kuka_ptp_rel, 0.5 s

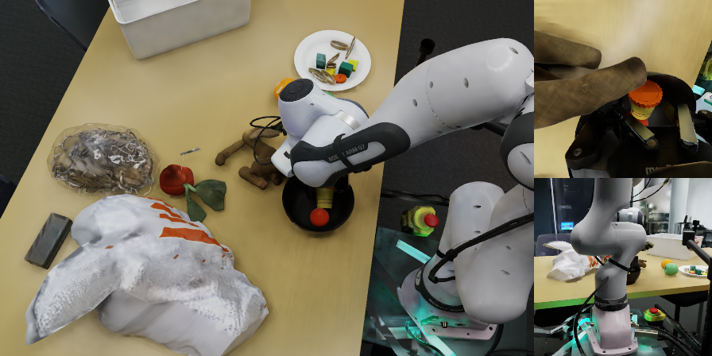R joints 11 -10 -37 -152 -8 128 -115, 299 -141 39, -28 13 -95, -96 -11 27, 62. Camera 297 360 1074, 13 -44 -89, -96 -26 -1

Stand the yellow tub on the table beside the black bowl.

PTP_REL {A1 -0.03, A2 0.16, A3 0.24, A4 -0.03, A5 -0.21, A6 0.04, A7 0.00}
GRIP(10.2)
